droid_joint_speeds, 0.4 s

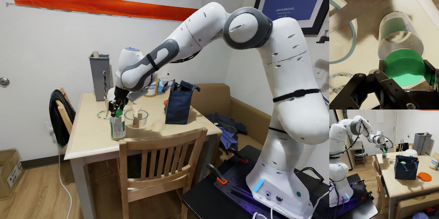R joints 27 30 -2 -101 0 149 -1, 666 317 150, 28 13 -95, -43 90 0, 59. Camera -55 644 537, 67 -62 -42, -66 -75 7

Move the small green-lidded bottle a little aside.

[0.00, 0.00, 0.00, -0.01, 0.00, 0.01, 0.00, 0.09]
